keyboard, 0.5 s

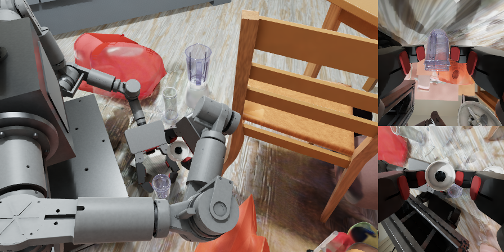R -44 918 662, -34 85 41, 54 53 -65, 60. L -111 1097 599, 36 46 -81, 92 -1 40, 49. Camera 1179, 0 76 65, 100 0 0

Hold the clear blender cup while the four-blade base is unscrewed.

R> x11 L> a10 f9 s4 k1 x11
